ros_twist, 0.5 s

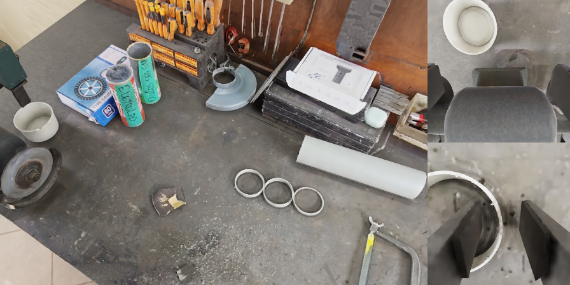R 377 -324 19, 25 0 -97, -1 -100 -1, 29. L 422 423 217, -2 1 -100, 0 -100 -1, 80. Camera 214 -255 813, 47 30 -83, 53 -84 0

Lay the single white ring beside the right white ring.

right_twist: {linear: {x: 0.001, y: 0.001, z: 0.002}, angular: {x: -0.01, y: 0.00, z: 0.00}}
right_gripper: {position: 0.000}
left_twist: {linear: {x: 0.000, y: 0.000, z: 0.000}, angular: {x: 0.00, y: 0.00, z: 0.00}}
left_gripper: {position: 0.080}
